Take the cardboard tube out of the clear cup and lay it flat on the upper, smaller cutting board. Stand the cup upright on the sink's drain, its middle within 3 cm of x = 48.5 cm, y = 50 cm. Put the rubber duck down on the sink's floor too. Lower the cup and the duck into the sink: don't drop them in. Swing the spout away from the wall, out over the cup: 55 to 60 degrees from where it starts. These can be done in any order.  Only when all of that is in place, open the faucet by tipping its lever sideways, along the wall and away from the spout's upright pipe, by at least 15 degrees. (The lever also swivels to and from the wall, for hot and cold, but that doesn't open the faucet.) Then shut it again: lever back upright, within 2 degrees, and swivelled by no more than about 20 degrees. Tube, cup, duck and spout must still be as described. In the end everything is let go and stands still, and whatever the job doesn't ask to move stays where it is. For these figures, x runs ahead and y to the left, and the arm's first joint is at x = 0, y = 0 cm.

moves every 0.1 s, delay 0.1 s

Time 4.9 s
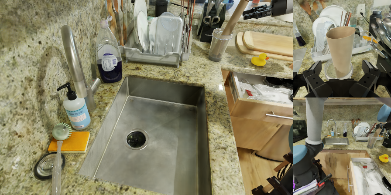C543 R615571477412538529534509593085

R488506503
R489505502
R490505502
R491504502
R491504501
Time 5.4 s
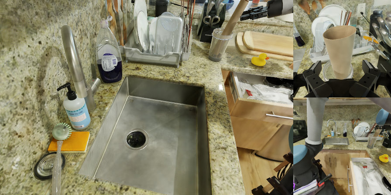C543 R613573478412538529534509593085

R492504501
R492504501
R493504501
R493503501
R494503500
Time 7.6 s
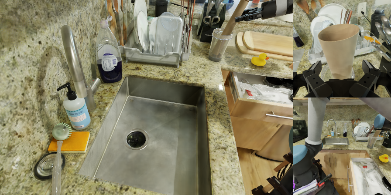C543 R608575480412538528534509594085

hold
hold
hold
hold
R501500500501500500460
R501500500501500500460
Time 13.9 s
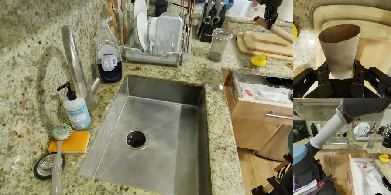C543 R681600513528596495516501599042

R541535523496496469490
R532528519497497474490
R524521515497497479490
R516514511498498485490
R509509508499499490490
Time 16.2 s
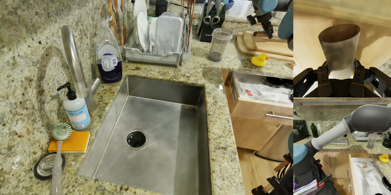C543 R693613520558581493512500599042

R501508499
R501508499
R501507500
R501507500
R501507500
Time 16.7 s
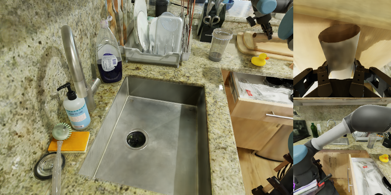C543 R693615520558581493512500599042

R501507499
R501506499
R501506499
R501506499
R501506500
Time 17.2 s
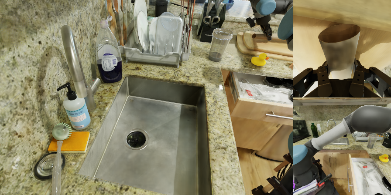C543 R693616520558581493512500599042

R501506500
R501506500
R501505499
R501504499
R501504499
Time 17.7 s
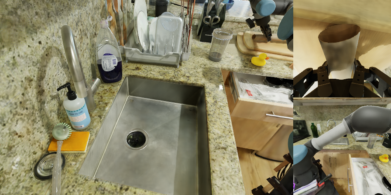C543 R693617520558581493512500599042

R501503499
R501502499
hold
hold
hold
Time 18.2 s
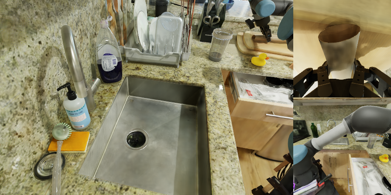C543 R693619520558581492512501599042

hold
R501498500
R500498501
R500498501
R500498501
R500498501
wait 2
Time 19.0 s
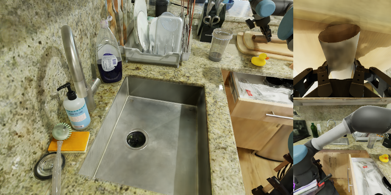C543 R693618520558581493512500599042

hold
hold
hold
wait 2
R500502499500500500528
R500502499500500500528
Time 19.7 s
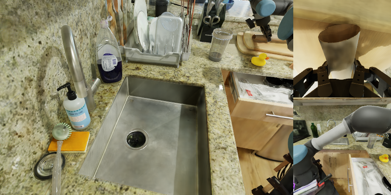C543 R693618520558581493512500599042

R500501499500500500528
R500501500500500500528
R500499500500500500527
R500499500500500500512
hold
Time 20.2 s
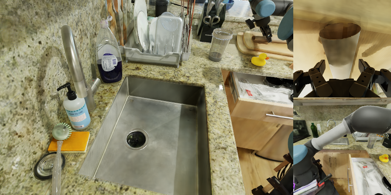C543 R693618520558581492512500599070

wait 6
R499484500
R499470500501500501500
R490450496503502504495
R480433492505504508495
R468424486507507513489
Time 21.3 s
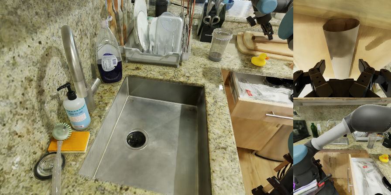C543 R692611520557582493513500599070

R457420481509509517489
R463438484507507515485
R458438482508508516487
R455436481509508518491
R449431478510509520487
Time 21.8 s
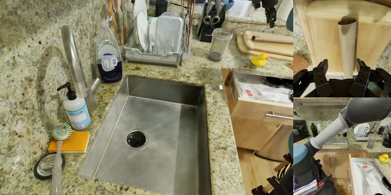C543 R681591515542590495521495598055

R459444483508507516491
R456440481508508517494
R468456487506506512494
R477469490504504508500
R486480494503503505500
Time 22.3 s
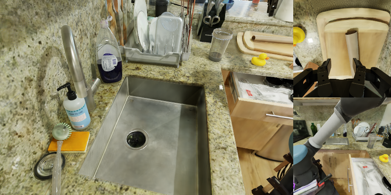C543 R669575510527596500530492595046

R492489497502501502500
R495493499
R497496499
R498498500
hold
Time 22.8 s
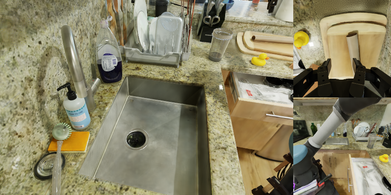C543 R667572509525597501531491595046

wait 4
R495501499
R479503496501501501500
R456506490502502503500
R429508482504503505500
R403512470505504507500
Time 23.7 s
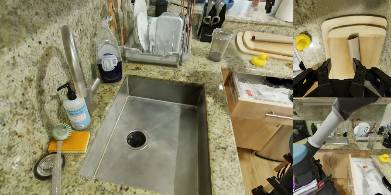C543 R661573508524597502532490594046

R383516457506504509500
R404513462505503507500
R397517451505503508500
R393520439504504509500
R387524426504504510500
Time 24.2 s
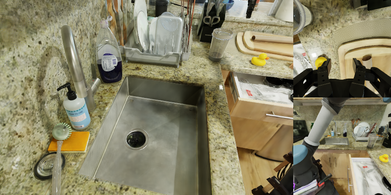C543 R630578496516599507536488593046

R411519438503504508500
R416521432502504508500
R425520432502503507500
R433520434501503507500
R447517445501502506500
